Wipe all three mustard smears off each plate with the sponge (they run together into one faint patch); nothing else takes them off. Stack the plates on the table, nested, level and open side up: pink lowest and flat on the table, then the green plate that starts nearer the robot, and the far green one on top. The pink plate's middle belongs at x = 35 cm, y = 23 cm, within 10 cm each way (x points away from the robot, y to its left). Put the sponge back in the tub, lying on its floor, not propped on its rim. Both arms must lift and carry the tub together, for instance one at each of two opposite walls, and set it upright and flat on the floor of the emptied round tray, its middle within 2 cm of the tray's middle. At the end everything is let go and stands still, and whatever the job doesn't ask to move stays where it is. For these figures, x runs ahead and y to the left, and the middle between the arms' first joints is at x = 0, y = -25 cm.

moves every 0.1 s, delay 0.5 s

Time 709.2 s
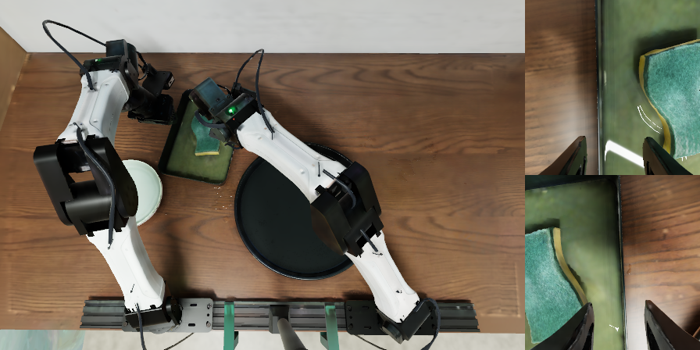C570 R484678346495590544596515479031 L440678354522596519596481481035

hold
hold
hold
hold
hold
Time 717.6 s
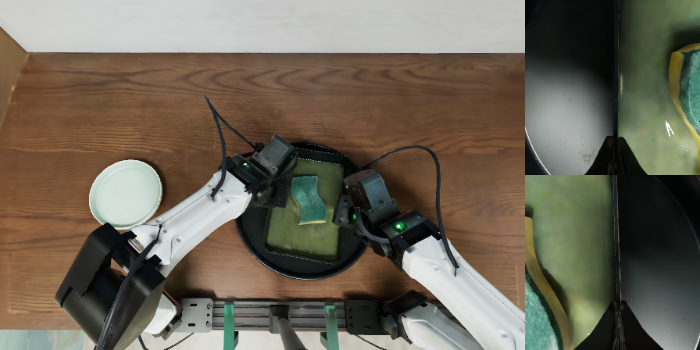C570 R551679298495590544597514482003 L506679304521596518597482484002

hold
hold
R499509500 L501509501
R499517500 L500517501
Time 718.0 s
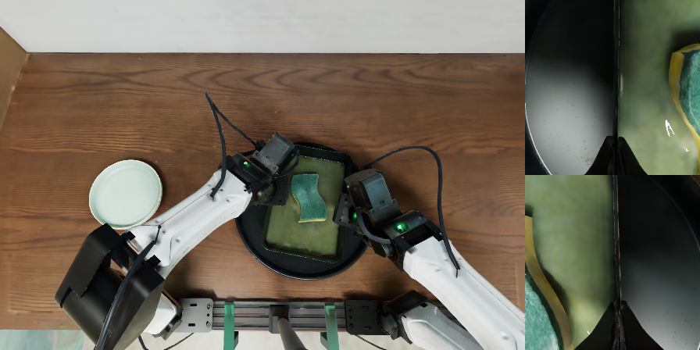C570 R551679298495589545597515481003 L507678305520596520597483482002

R499518499 L500518500
R499522495496499499500 L500524494496500499500
R499524493495499499500 L500526491495500498500
R499524492495499500500 L500526491495500498500
R499521492496498500500 L500524490495500498500
R499519492496498500500 L500522490495500498500
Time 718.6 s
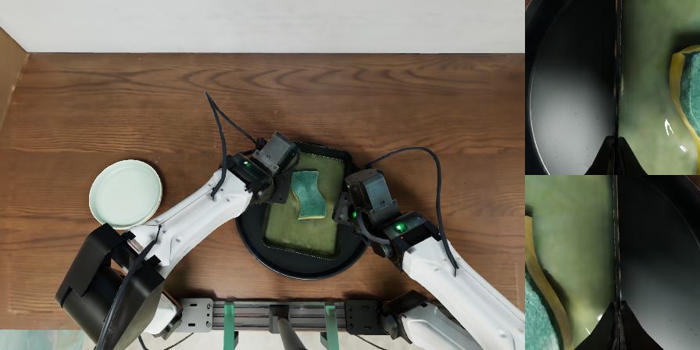C570 R551680300494588548597517480003 L506678307519595524597485482003

R499519492496498500500 L500521490495500498500
R499519492496498500500 L500522490495500498500
R499519492495498500500 L500522490494500498500
R499516491495498500500 L500519489494500498500
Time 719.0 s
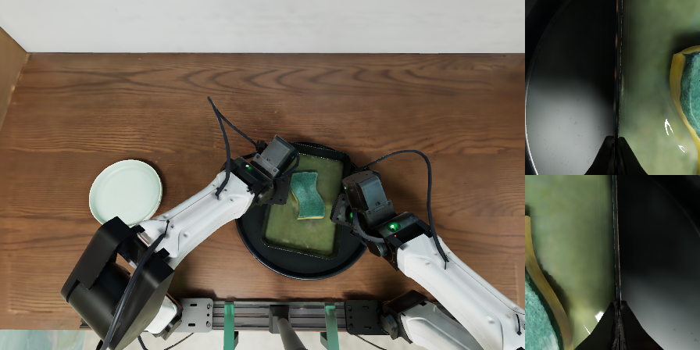C570 R551684300495588547597516480003 L506683307519595524597485482003

R499513491496498500500 L500516489494500498500
R498511492496498500500 L500514489495500498500
R499511492496498500500 L500514489495500498500
R499511492496498500500 L500513489495500498500
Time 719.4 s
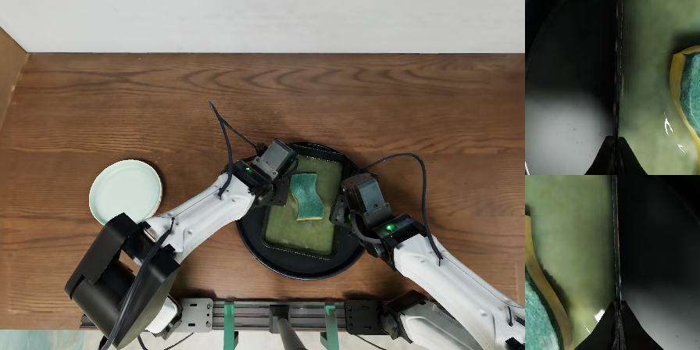C570 R551687300495588548597516480003 L506686308519595525597485482003

R499510492496498500500 L500513490494500498500
R499508493497499500500 L500511490495500499500
R500505495 L501507493496500499500
R500505496 L500506494497500499500
